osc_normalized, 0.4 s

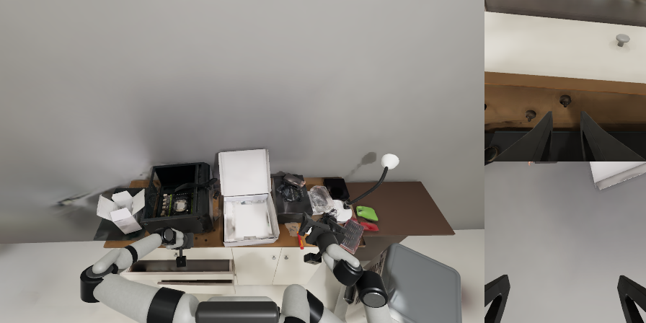R 283 -253 436, 93 2 -37, 10 94 31, 89. L 352 286 41, 25 2 -97, -12 99 -1, 22. Camera -73 -32 1127, 66 4 -75, 2 -100 -3

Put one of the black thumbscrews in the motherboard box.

[0.000, 0.000, 0.000, 0.000, 0.000, 0.000, -0.98, -0.002, 0.000, 0.001, 0.000, 0.000, 0.000, 0.50]
